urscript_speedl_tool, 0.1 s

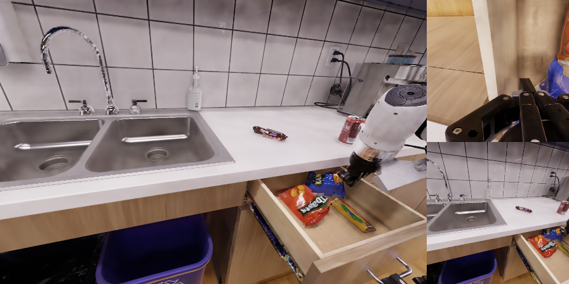R 489 353 461, 27 91 32, -92 34 -20, 0. Camera 462, 3 44 90, 100 -6 0

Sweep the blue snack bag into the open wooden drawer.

speedl(in_tool([-0.012, 0.010, 0.001, 0.00, -0.03, -0.01]), a=5)
rq_move(255)
